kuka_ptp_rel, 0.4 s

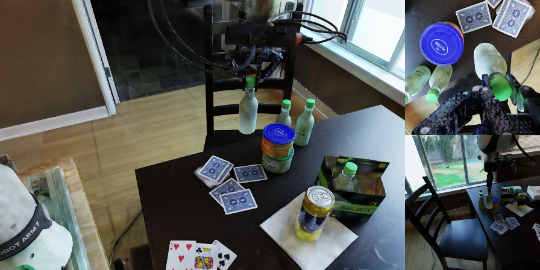R joints -3 12 8 -118 -1 131 -42, 579 54 260, 0 2 -100, -75 66 1, 25. Camera 172 -406 623, 37 66 -66, 85 -52 -4

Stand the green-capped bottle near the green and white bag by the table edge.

PTP_REL {A1 0.74, A2 4.43, A3 -0.37, A4 -1.99, A5 -1.31, A6 6.65, A7 1.16}
GRIP(0.4)
